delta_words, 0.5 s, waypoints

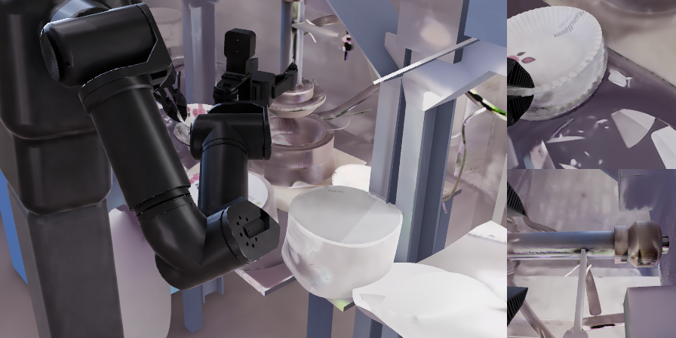R 43 484 1254, 37 0 93, 93 0 -37, 71. L -184 726 1533, 41 91 5, -91 41 -2, 4. Camera 722, 0 50 87, 100 0 0

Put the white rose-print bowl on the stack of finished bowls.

R right 0 open 1 L down 3 tipleft 1 open 21
